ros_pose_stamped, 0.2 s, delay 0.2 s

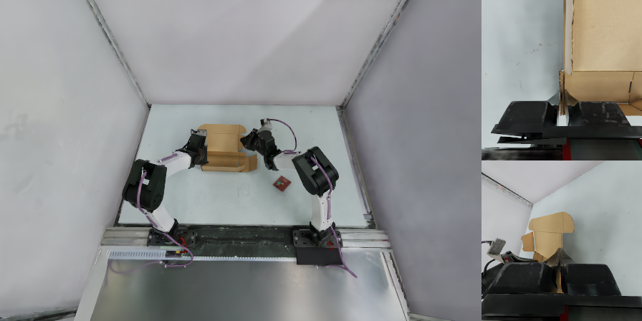R 452 7 102, 80 52 -29, 23 -72 -65, 2. L 371 209 45, 62 -1 -79, -2 -100 -1, 8. Camera -179 2 985, 50 2 -87, 1 -100 -1
right_pose: {position: {x: 0.4520, y: 0.0075, z: 0.1020}, orientation: {x: -0.801, y: 0.071, z: -0.469, w: 0.365}}
right_gripper: {position: 0.0018}
left_pose: {position: {x: 0.3714, y: 0.2086, z: 0.0447}, orientation: {x: 0.945, y: -0.012, z: 0.327, w: 0.001}}
left_gripper: {position: 0.0080}

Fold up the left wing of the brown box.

right_pose: {position: {x: 0.4486, y: 0.0180, z: 0.1085}, orientation: {x: -0.843, y: 0.052, z: -0.490, w: 0.216}}
right_gripper: {position: 0.0002}
left_pose: {position: {x: 0.3720, y: 0.2083, z: 0.0457}, orientation: {x: 0.944, y: -0.011, z: 0.328, w: 0.002}}
left_gripper: {position: 0.0008}
